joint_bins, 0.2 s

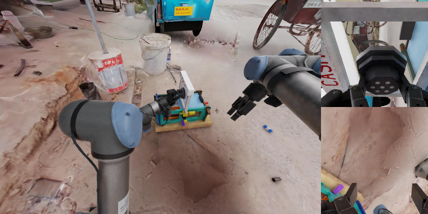R joints -90 -97 -88 -110 120 108, 437 -304 306, -36 51 -78, -79 28 54, 78. L joints -94 -130 -108 58 43 89, 638 -70 264, 63 -78 1, 0 -1 -100, 47. Camera 94 4 750, 66 6 -75, 6 -100 -3

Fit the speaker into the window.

128 128 128 128 128 128 228 127 128 129 127 129 128 21
